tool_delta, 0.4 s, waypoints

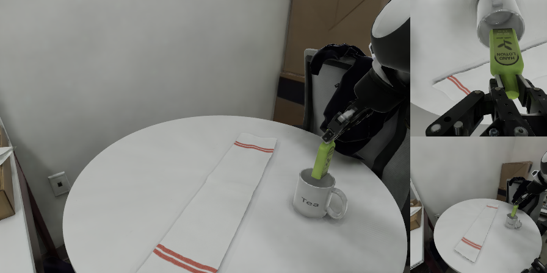R 274 266 499, -29 88 37, -79 -1 -61, 20. Camera 477, 0 47 88, 100 0 0

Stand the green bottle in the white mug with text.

R520499541500498498480
